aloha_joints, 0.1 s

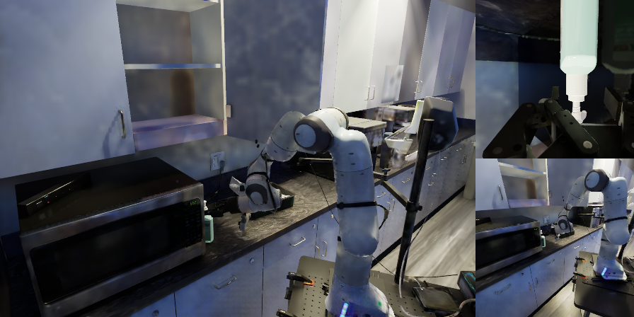R joints -3 13 -22 -137 142 130 -159, 613 -186 365, 95 7 -29, -8 100 -1, 61. Camera 111 872 999, 30 -90 -32, -95 -32 0
[-0.053, 0.223, -0.377, -2.398, 2.472, 2.272, -2.768, 0.69]

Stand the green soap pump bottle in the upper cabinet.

[-0.047, 0.300, -0.366, -2.321, 2.491, 2.287, -2.747, 0.70]
